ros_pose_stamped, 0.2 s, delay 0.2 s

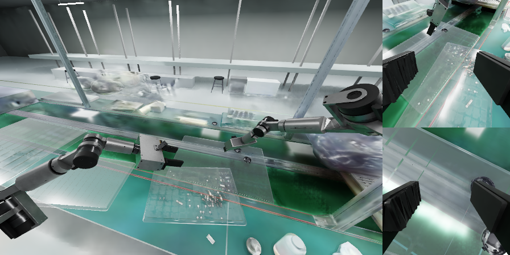R 894 -252 69, 53 13 -84, 25 -97 1, 66. L 679 60 225, 29 -80 -53, -94 -35 0, 72. Base. Camera 291 -1 639, 82 0 -57, 0 -100 0
right_pose: {position: {x: 0.8937, y: -0.2519, z: 0.0689}, orientation: {x: -0.950, y: -0.122, z: -0.285, w: 0.033}}
right_gripper: {position: 0.0664}
left_pose: {position: {x: 0.6785, y: 0.0599, z: 0.2247}, orientation: {x: 0.718, y: -0.499, z: 0.398, w: 0.278}}
left_gripper: {position: 0.0720}
base: {forward: 0.0000, left: 0.0000, turn_left: 0.000}

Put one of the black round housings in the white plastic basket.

right_pose: {position: {x: 0.9318, y: -0.3124, z: 0.0685}, orientation: {x: -0.945, y: -0.058, z: -0.322, w: 0.019}}
right_gripper: {position: 0.0657}
left_pose: {position: {x: 0.6786, y: 0.0595, z: 0.2247}, orientation: {x: 0.718, y: -0.499, z: 0.398, w: 0.278}}
base: {forward: 0.0001, left: 0.0000, turn_left: -0.004}
